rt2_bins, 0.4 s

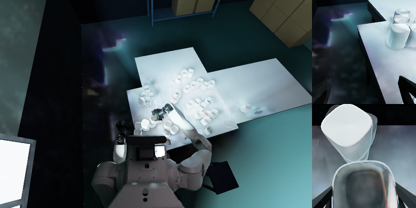R 470 -35 182, -19 64 -74, 96 27 -1, 71. L 437 258 176, 93 2 -37, 2 -100 -2, 89. Camera 57 -33 1348, 43 -2 -90, -1 -100 1

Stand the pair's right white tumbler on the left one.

0 119 137 124 128 129 138 85 128 128 128 128 128 128 3
